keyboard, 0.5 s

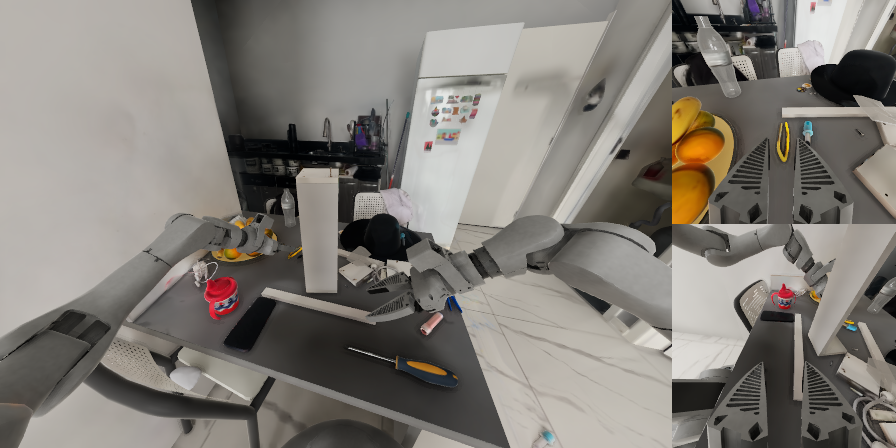R 93 395 335, -74 65 19, 18 -8 98, 67. L -207 467 682, 38 62 69, 88 0 -48, 45. Base. Camera 524, 0 46 89, 100 0 0

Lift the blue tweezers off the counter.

R> a1 r7 w35 i2 e9 j5 L> z2
